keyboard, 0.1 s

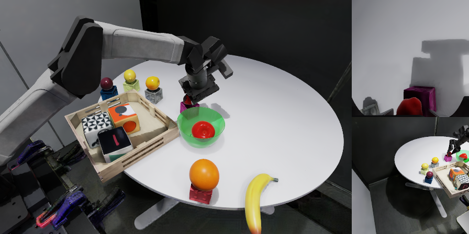R 49 397 569, 18 79 58, 49 44 -75, 53. Camera 484, 0 65 76, 100 0 0

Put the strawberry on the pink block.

> r2 s1 x1
